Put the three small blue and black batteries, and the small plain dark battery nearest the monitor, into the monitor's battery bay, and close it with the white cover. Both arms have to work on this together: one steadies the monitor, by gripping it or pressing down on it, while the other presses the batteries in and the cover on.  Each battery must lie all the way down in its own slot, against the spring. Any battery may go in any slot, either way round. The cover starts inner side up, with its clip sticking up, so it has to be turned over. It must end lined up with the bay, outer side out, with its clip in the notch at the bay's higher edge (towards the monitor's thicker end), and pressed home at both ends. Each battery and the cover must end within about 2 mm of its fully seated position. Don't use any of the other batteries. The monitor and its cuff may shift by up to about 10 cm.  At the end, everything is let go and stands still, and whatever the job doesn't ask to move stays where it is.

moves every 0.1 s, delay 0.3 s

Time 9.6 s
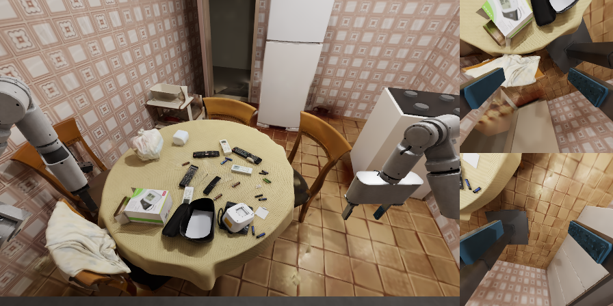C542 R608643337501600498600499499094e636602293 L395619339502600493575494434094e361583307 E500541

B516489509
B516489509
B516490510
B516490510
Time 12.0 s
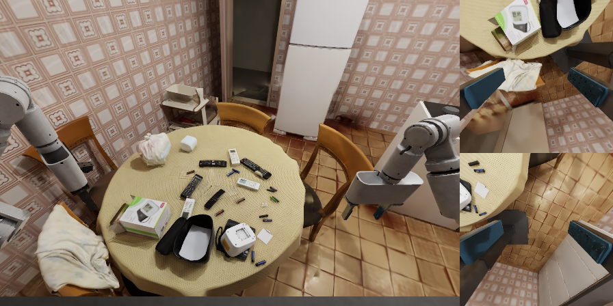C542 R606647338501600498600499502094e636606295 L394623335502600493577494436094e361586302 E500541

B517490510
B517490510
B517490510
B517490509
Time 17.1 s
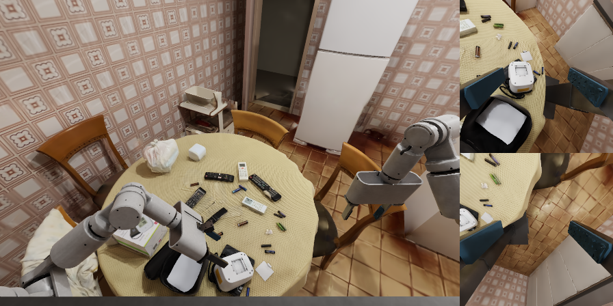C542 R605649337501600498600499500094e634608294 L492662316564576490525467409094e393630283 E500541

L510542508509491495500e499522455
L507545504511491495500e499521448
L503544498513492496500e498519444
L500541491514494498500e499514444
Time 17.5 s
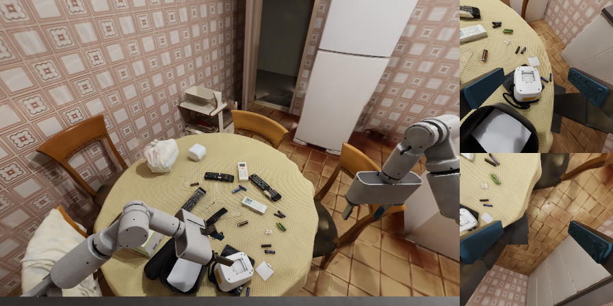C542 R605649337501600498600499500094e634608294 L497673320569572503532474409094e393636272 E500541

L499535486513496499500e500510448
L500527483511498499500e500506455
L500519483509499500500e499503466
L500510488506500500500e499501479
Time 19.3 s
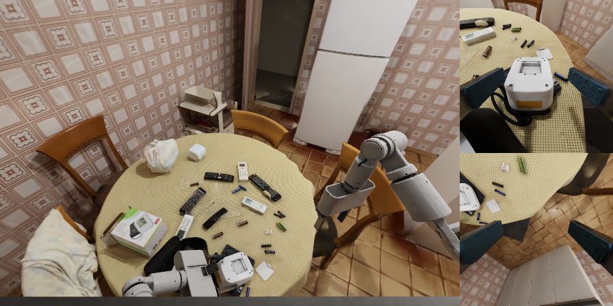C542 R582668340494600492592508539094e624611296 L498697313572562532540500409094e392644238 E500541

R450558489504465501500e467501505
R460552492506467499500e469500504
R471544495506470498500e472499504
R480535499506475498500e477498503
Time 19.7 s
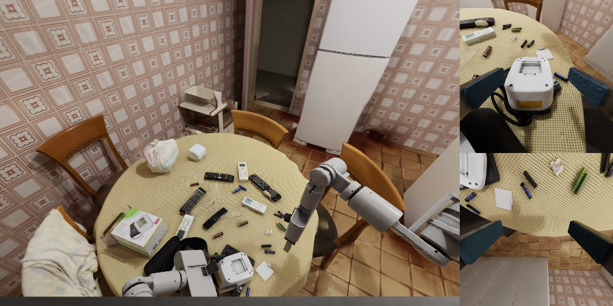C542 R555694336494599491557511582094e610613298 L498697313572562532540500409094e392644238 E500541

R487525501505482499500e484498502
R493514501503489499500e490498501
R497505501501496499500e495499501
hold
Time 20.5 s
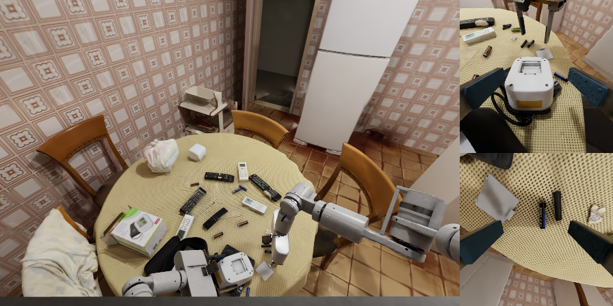C542 R543714334499600499513501599094e598612300 L498697313572562532540500409094e392644238 E500541

R498502502500499500484
R497503503500499500476
R497503503500498500482
R497503503500498501475
R497502503500499501482
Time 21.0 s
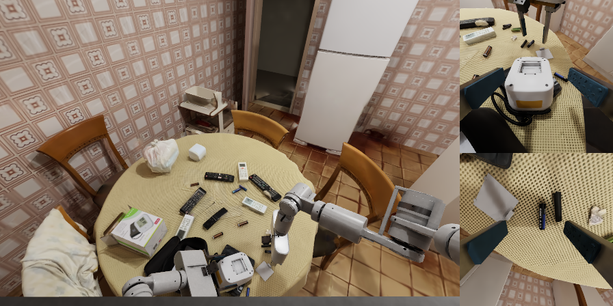C542 R543715335500600499512501599077e597612300 L498697313572562532540500409094e392644238 E500541

R498503503500499500475
R497503503500499500481
R497503502500499500480
R498504502500499500487
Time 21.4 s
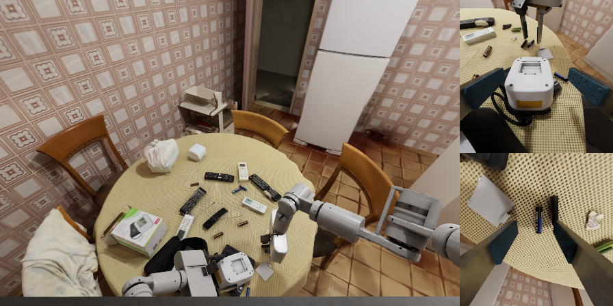C542 R542716336499600500510501600046e595612300 L498697313572562532540500409094e392644238 E500541

R499505501500499500490
R499506501500500500494
R499507500
R499507500
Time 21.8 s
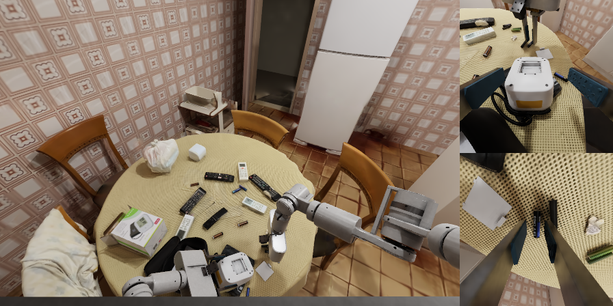C542 R541718337499600500508501600023e592612300 L498697313572562532540500409094e392644238 E500541

R500504500500500500487
R500501500500500500487
R500500500500500500495
hold
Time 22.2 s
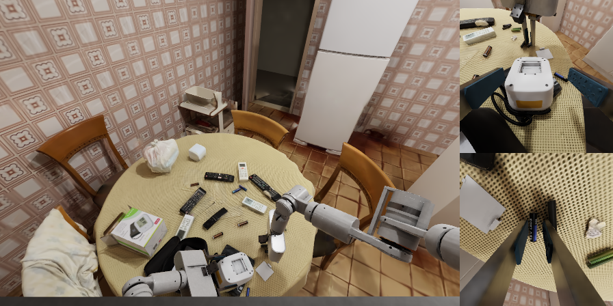C542 R541720338499600500508500600016e590612299 L498697313572562532540500409094e392644238 E500541

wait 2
R497491498499502501500
R494483496498505501500
R488483493497511502500
R483485490496516503500
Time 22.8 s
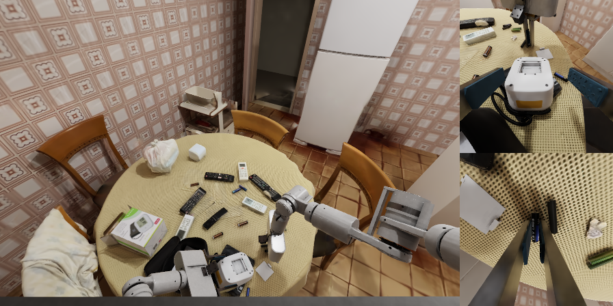C542 R540720338499600500509500600010e590612299 L498697313572562532540500409094e392644238 E500541

R482485488495517503500
R482485488495517503500
R481486488495517504500
R481486488495517504500
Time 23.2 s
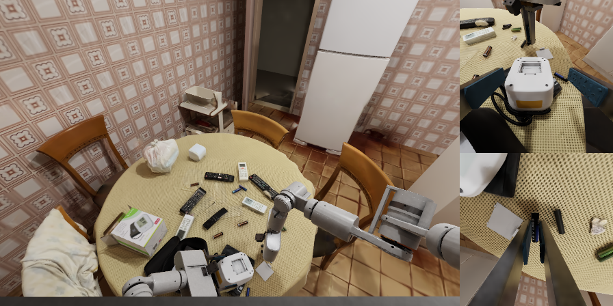C542 R535713334495600495527506596010e591612300 L498697313572562532540500409094e392644238 E500541

R481485487495517503500
R481485487495517503500
R481486488495517504500
R482486488495517504500
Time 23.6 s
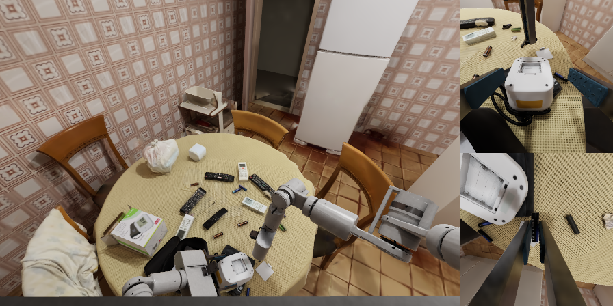C542 R527707330488599490550515585010e590612299 L498697313572562532540500409094e392644238 E500541

R489491492497511502500
R495497496499504501500
R497498498499503501500
R498498499499503501500
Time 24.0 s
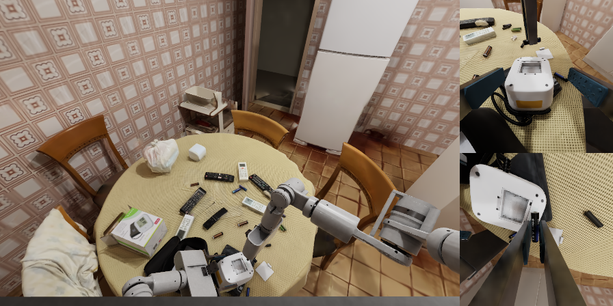C542 R519701325480597487568523569010e591614298 L498697313572562532540500409094e392644238 E500541

R498499499499503500500
R498499499
R498499499500502500500
R498499499499502501500
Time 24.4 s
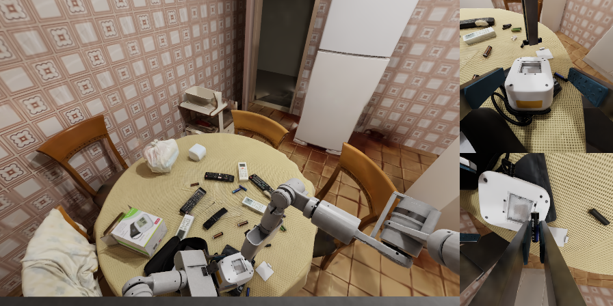C542 R518700324478597487571525566010e591615298 L498697313572562532540500409094e392644238 E500541

R499499498499502501500
R499498499499503500500
R499499499
R498499499500502501500
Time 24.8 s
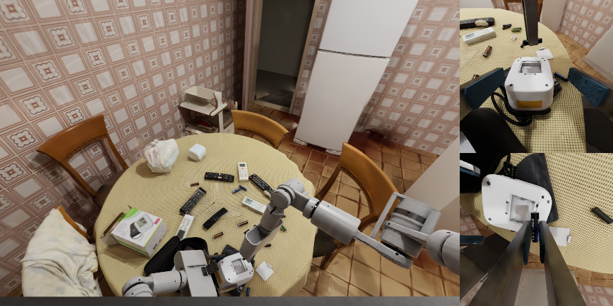C542 R517700323478597486573526563010e591615297 L498697313572562532540500409094e392644238 E500541

R498499499
R498499498499502500500
R498499499499503500500
hold
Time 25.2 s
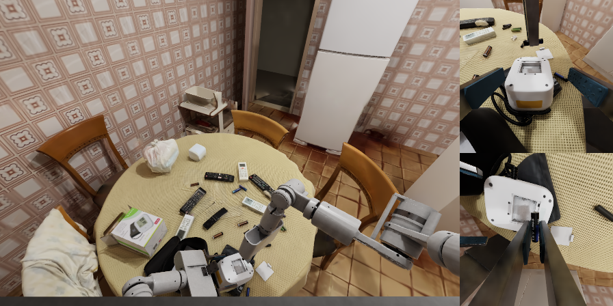C542 R516699323477596486575527561010e592615297 L498697313572562532540500409094e392644238 E500541

hold
hold
hold
hold
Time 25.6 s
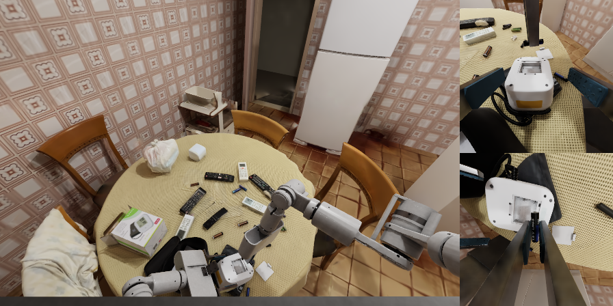C542 R516699322476596486576527559010e592616297 L498697313572562532540500409094e392644238 E500541

R497503500498505501500 L500499500500500500478
R494506500497510502500 L500499500500500500478
R493508500497511502500 L500500500500500500466
R493508500497511502500 L500500499499500500475
R496505500498507501500 L500499500500500500486
R496505499499504501500 L500499500500500500475
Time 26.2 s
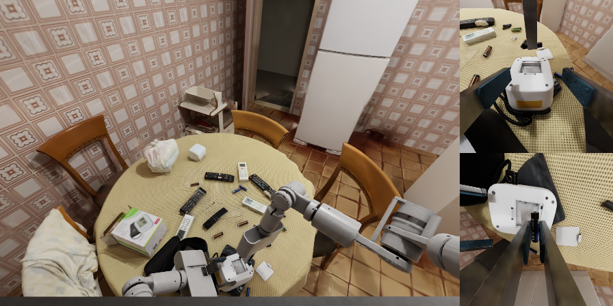C542 R514700323473595486581530551010e591617296 L498697313572562532540500409070e392644238 E500541

R496507499499504501500 L500500500500500500476
R497506499 L500500500500500500486
R497505499 L499502501500500500483
R497506499 L498503503500500500485
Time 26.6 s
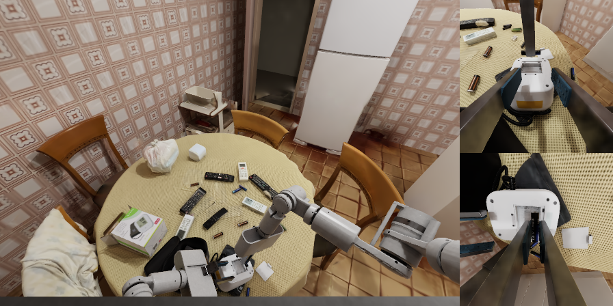C542 R512703322470594486585533541010e591618294 L498697313572562532540500409038e392644238 E500541

R498506499 L497504503500500500493
R499504500 L498502502
L499502502500500500489
L498503503500499500489
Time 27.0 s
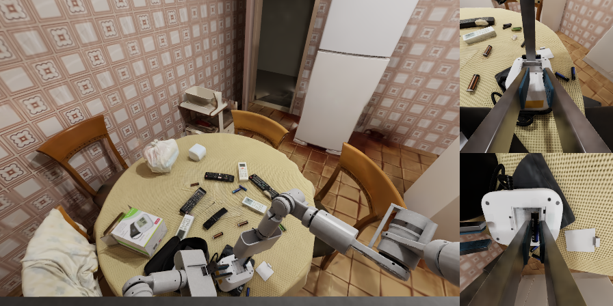C542 R511706322469594486586534539010e589619293 L498698313572562532540500409018e392644238 E500541

L497504503
L498503502
L499503502500500500495
L500503501500500500495
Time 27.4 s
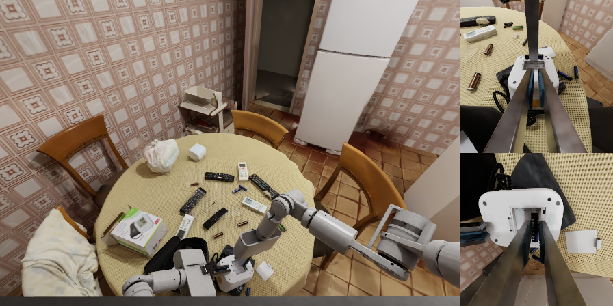C542 R511707322469594486586534539010e589619293 L497699315572562532541500409005e392644239 E500541

L500503501
L499502501
L499502501
L500502500
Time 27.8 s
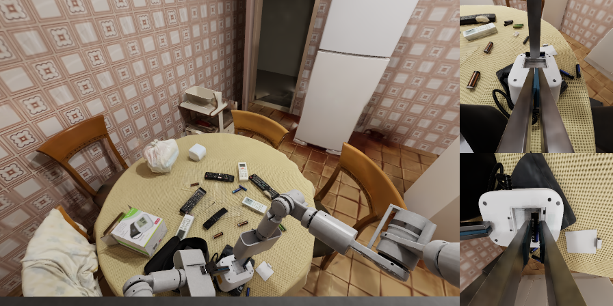C542 R511707322469594486585534539010e589619293 L496701315571562532541500409000e391644239 E500541

hold
L500501501
L499502501
L499502500
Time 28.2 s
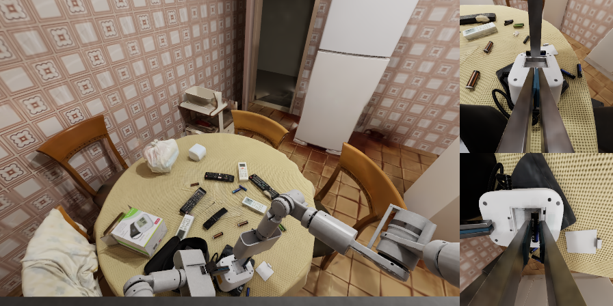C542 R511707322469594486585534539010e589619293 L496701315572562532541500409000e391644240 E500541

L500502500
L500502500
L500503500
L500503500
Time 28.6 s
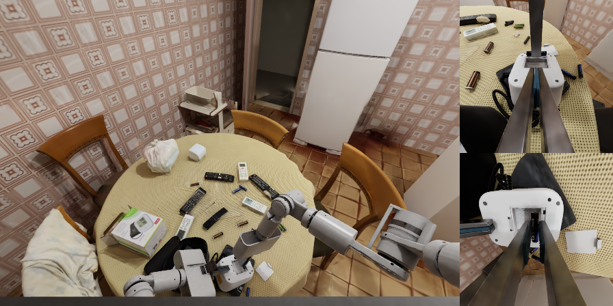C542 R511707322469594486585534539010e589619293 L497702316572561533541500409000e391644240 E500541

L500503500
L500501499
L499501499
hold
